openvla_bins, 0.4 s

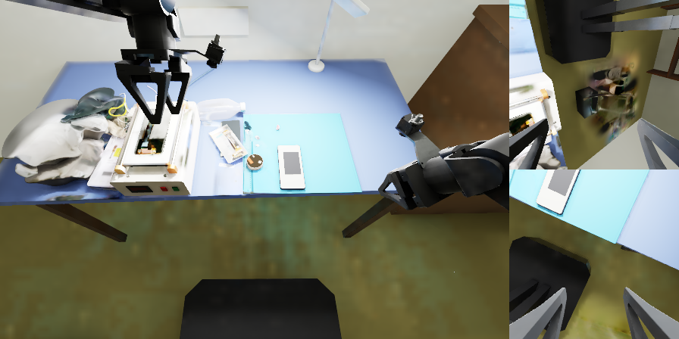R 273 30 435, -14 22 97, 91 -37 21, 59. L -151 -99 386, -1 93 38, 1 38 -93, 92. Base. Camera 587, 0 -50 -86

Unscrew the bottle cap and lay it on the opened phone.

128 128 128 128 128 128 153 128 128 128 128 128 128 234 144 130 128
